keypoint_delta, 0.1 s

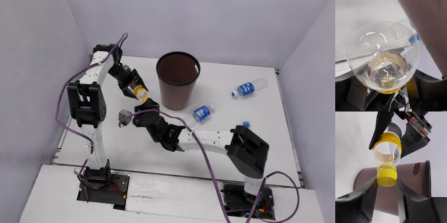R -74 703 452, -47 24 85, 19 -91 36, 30. L -109 731 528, 60 80 -8, 70 -48 52, 56. Camera 900, 2 86 51, 100 -2 0

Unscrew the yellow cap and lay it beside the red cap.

R509496489513471515499525492 L501499501471520481527481523
